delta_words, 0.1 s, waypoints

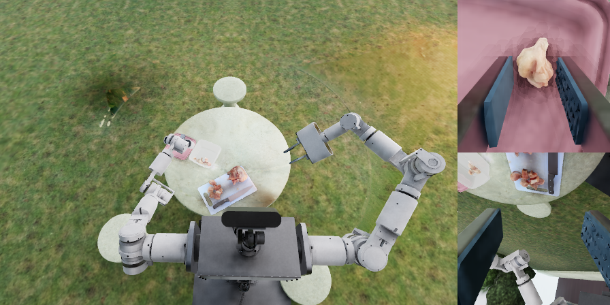R 269 1011 550, -68 72 -11, 40 24 -89, 51. L -308 1319 813, 5 90 44, 98 4 -19, 28. Camera 1355, -2 87 50, 100 2 0

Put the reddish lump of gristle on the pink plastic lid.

R right 0 tipaway 0 close 2 L up 12 tipaway 0 open 1
